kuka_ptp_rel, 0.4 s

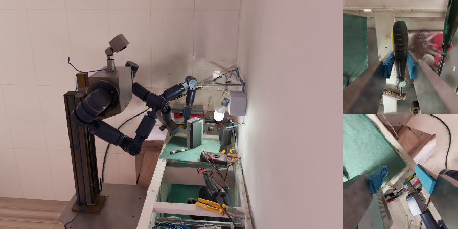R joints 133 -118 60 93 37 -109 22, 327 2 109, -2 66 -75, -67 55 51, 50. L joints 27 115 59 67 44 -126 17, 413 242 43, -16 -5 -99, -1 100 -5, 22. Camera 526 -1714 845, -10 93 -34, 99 10 0

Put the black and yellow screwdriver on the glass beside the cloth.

R: PTP_REL {A1 5.20, A2 7.59, A3 -18.89, A4 4.56, A5 -2.74, A6 -5.19, A7 17.10}
R: GRIP(50.1)
L: GRIP(0.0)
